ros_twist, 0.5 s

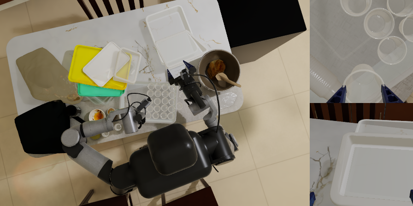R 436 -235 162, 95 12 -29, 13 -99 2, 103. L 256 69 114, 10 -18 -98, -89 -45 -1, 40. Camera 185 -8 1410, 8 -3 -100, -36 -93 0

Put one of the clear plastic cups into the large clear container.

right_twist: {linear: {x: 0.000, y: 0.000, z: 0.000}, angular: {x: 0.00, y: 0.00, z: 0.00}}
right_gripper: {position: 0.103}
left_twist: {linear: {x: -0.003, y: 0.001, z: -0.057}, angular: {x: 0.00, y: 0.00, z: 0.00}}
left_gripper: {position: 0.038}
